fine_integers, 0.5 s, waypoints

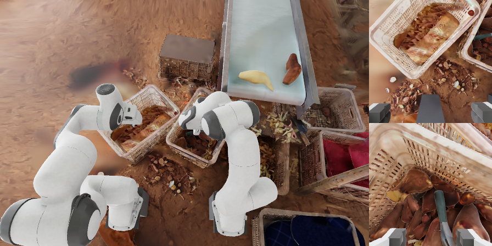R 499 -87 327, -1 12 -99, 100 3 0, 49. L 323 284 633, -3 1 -100, 0 -100 -1, 78. Camera -124 -35 1535, 46 1 -89, 4 -100 1
49915,-8737,32746,-21211,-21936,-1263,4866,32345,28412,63271,-31290,-11,468,7800

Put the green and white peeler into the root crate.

done
